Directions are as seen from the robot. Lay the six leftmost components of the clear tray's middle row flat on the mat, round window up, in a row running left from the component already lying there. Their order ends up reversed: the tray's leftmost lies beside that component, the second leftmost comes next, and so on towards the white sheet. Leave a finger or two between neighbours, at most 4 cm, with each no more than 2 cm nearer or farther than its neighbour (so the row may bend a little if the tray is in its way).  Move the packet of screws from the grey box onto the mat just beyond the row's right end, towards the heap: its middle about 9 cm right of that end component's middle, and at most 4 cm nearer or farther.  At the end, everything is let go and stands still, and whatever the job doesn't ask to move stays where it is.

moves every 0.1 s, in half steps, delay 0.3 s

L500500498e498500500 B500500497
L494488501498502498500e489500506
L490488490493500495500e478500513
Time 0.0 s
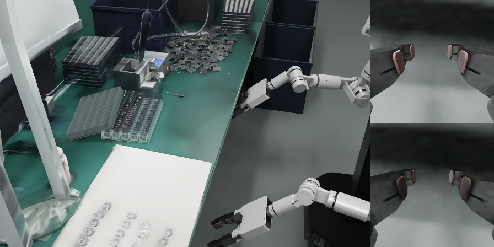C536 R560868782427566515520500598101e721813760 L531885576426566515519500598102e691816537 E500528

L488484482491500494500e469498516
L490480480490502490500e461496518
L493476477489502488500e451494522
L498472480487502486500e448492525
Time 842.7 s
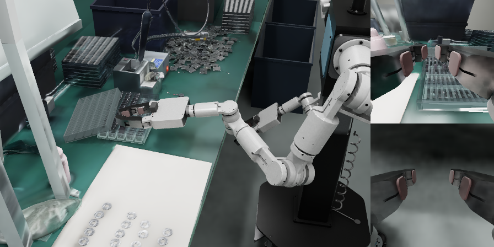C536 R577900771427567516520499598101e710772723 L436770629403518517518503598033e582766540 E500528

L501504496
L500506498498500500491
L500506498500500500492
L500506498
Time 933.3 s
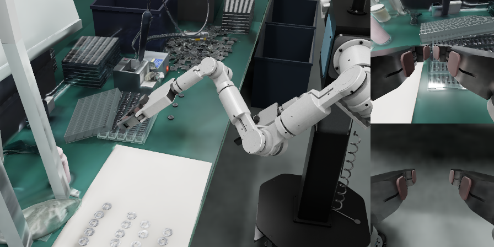C536 R577900771427567516520499598101e710772723 L437777626424564508519511598023e562744557 E500528

hold
hold
hold
hold
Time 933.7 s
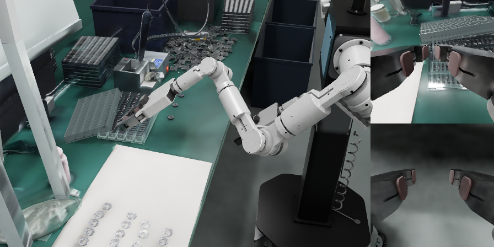C536 R577900771427567516520499598101e710772723 L437777626424564508519510598026e562744557 E500528

L500498502
L502500502
L502504500
L502504500
L502504500
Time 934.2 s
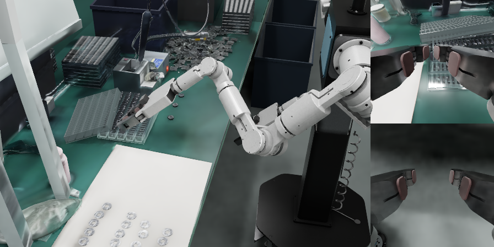C536 R577900771427567516520499598101e710772723 L438777626424564508519511598024e562745556 E500528

hold
hold
hold
hold
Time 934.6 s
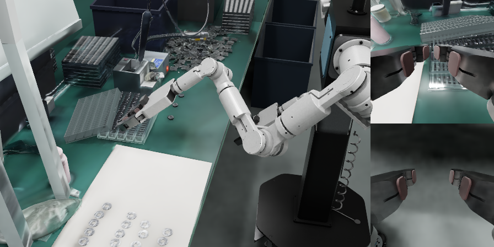C536 R577900771427567516520499598101e710772723 L438777626424564508519511598022e562745556 E500528

hold
L502498502
L503494504
L500496502500500500495
L500498500500500500495
L500500500
L498500500
L498500500
L498500500
hold
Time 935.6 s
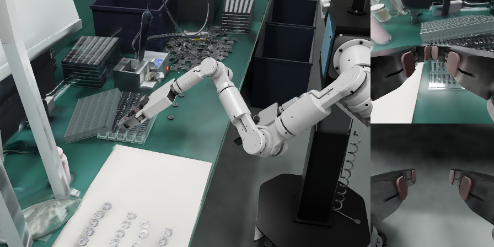C536 R577900771427567516520499598101e710772723 L438777626424564508519511598018e562745556 E500528

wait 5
L500502502500500500506
L501502504500500500506
hold
L500502500
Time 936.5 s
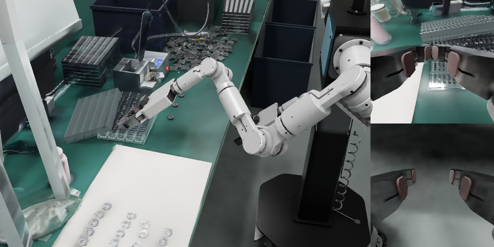C536 R577900771427567516520499598101e710772723 L437777626424564508519511598022e562745556 E500528

hold
L500502500
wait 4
L500500502504500499500
L502500500508500498500
L502500500510500498500
L502502500512500498500
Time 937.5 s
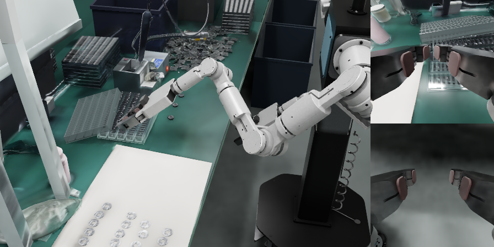C536 R577900771427567515520499598101e710772723 L437777626424564508519510598024e562745556 E500528

L502502498506500499500
L500504498
hold
hold
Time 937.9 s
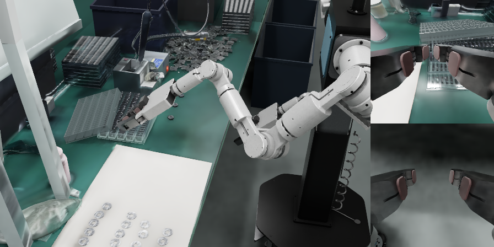C536 R576900771427567515520499598101e710772723 L438777626424564513519503598024e563747554 E500528

hold
hold
L502500500494500499500
L502498498486500501500
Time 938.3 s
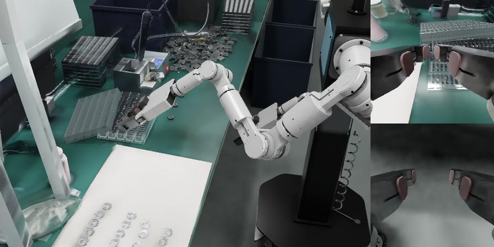C536 R576900771427567515520499598101e710772723 L437777626424564513519503598024e563746554 E500528

L500498500484500503500
L501502504482500503500
L503502504482500504500
L503500505484500503500
L501502506486500503500
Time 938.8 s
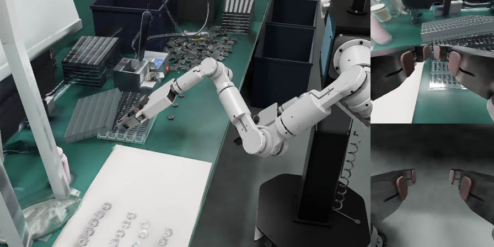C536 R577900771427567515520499598101e710772723 L437777625423564504518516597024e561744558 E500528

L501504504488500502500
L502504502494502501500
L502502502
hold
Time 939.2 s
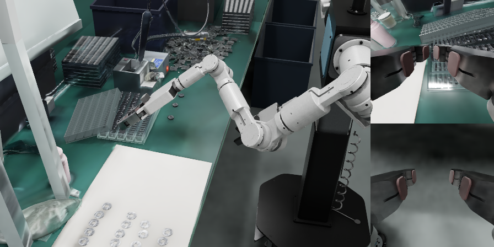C536 R577900771427567515520499598101e710772723 L437777626421562498517524595024e561742562 E500528

L502504502
hold
hold
L500496502
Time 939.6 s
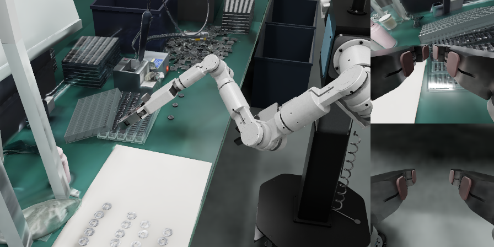C536 R577900771427567515520499598101e710772723 L438777627421562498518525595024e561741562 E500528

L500492502
L500488500504500497500
L500484500508500498500
L500482500512500498500
L500480498516500497500
L500480508518500500530
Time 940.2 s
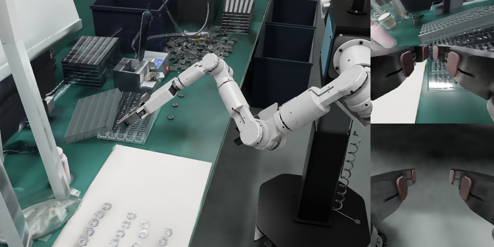C536 R577900771427567516520499598101e710772723 L438776627422563500518523596024e560741562 E500528

L502484518519500502530
L504488522519500502508
L503492514513500504500
L503498516507500503539
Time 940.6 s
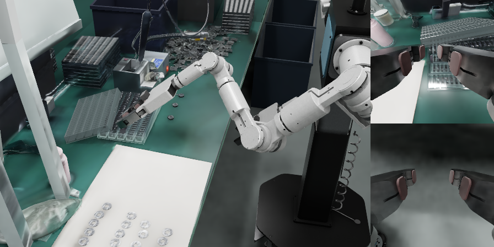C536 R577900771427567516520499598101e710772723 L438772628423563508519511598055e561743559 E500528

L502498520506498501540
L502498520504498501511
L502498520505498503500
L502498518505498503500e498498498
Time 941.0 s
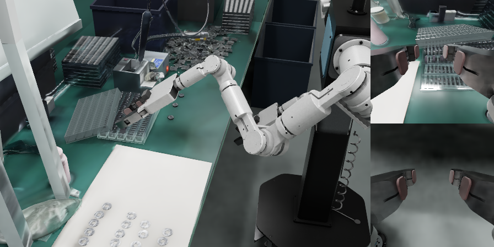C536 R577900771427567515520499598101e710772723 L439771632422561512518503598092e563746558 E500528

L504498518504498501500e495494497
L501496514
L501496514502500502500
L500498512504500501500
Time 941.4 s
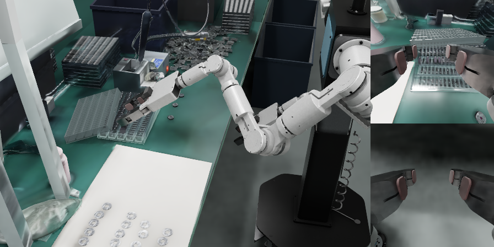C536 R577900771427567515520499598101e710772723 L440771636421560513516499599090e563746559 E500528

L502500510504498501500
L502500510502498502512
L502504510500500502511
L500504508
